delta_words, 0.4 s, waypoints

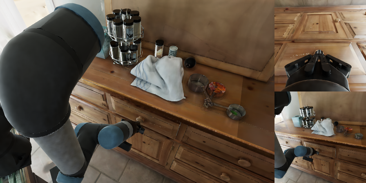R -2 713 441, 32 71 63, -89 0 46, 1. Camera 534, 0 73 68, 100 0 0

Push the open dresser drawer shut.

R right 2 away 9 tipaway 0 close 1
